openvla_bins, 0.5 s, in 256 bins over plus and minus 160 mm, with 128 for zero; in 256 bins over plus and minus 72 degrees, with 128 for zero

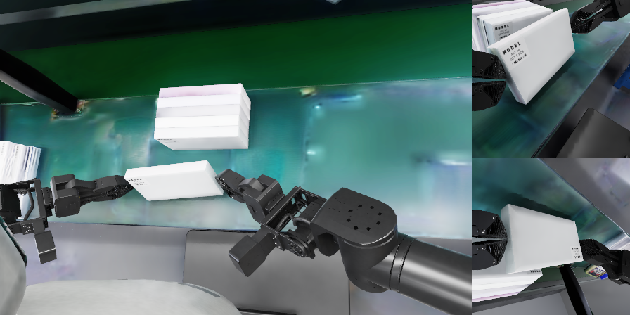R -35 45 722, -64 -26 72, -33 -76 -56, 0. L -245 63 789, 85 -13 51, -33 62 71, 0. Camera 771, -23 -24 -94

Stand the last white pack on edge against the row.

164 91 135 159 140 104 0 166 88 132 167 124 136 0
